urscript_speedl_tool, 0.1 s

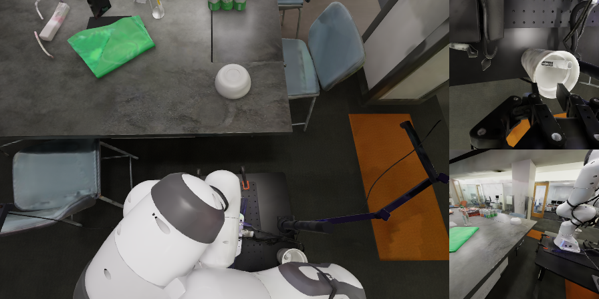R 250 817 -181, -1 97 26, -1 -26 97, 32. Camera 903, 0 95 31, 100 0 0

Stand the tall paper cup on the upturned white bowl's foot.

speedl(in_tool([-0.002, -0.002, 0.004, 0.00, 0.00, 0.00]), a=5)
rq_move(163)
